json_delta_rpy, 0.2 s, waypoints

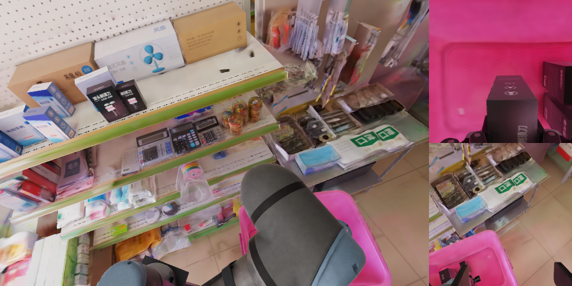R 378 -357 142, 49 -1 -87, 2 -100 2, 88. L 317 -192 -561, 0 0 -100, -41 91 0, 44. Camera 71 3 468, 53 31 -79, 31 -94 -16

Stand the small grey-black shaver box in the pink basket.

{"left": {"position": {"x": 6.3, "y": 12.7, "z": -110.0}, "rotation": {"roll": -0.1, "pitch": 0.0, "yaw": 0.5}, "grip": 0.05}}
